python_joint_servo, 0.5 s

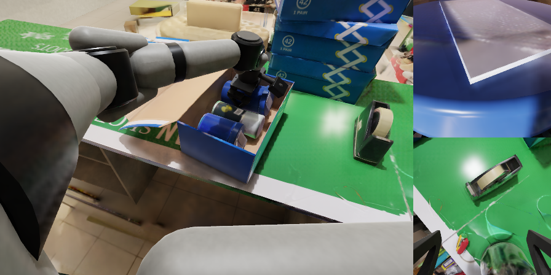R joints -131 89 -103 -93 44 53 -71, 334 -431 289, 36 20 -91, 51 -86 1, 88. L joints -67 8 -67 -78 -25 29 -71, 594 -70 55, 27 -4 -96, -82 51 -25, 81. Torso joints 709. Base. Camera 63 63 446, 67 -2 -74, -3 -100 0
right.servo_j([-2.292, 1.558, -1.802, -1.628, 0.760, 0.925, -1.236])
right.gripper.move(0.088)
left.servo_j([-1.171, 0.144, -1.161, -1.354, -0.438, 0.507, -1.238])
left.gripper.move(0.081)
torso.move(0.709)
base.move(0.000, 0.000, 0.000)

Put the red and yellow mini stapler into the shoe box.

right.gripper.move(0.090)
left.servo_j([-1.168, 0.144, -1.161, -1.359, -0.443, 0.498, -1.230])
left.gripper.move(0.090)
base.move(0.000, 0.000, -0.001)
